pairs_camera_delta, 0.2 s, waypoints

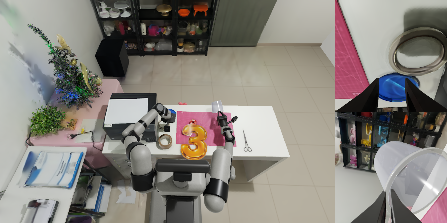R 395 3 1341, -13 -84 53, 19 51 84, 5. L 10 76 1345, 5 37 93, -99 -9 9, 30. Camera 1232, -2 -56 -83

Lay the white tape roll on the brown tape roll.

R: position x=+1 y=+1 z=+1 rotation rx=+1.1 ry=+9.2 rz=-5.5 grip=-3 | L: position x=+1 y=+5 z=+11 rotation rx=-0.1 ry=+0.2 rz=+0.2 grip=-1
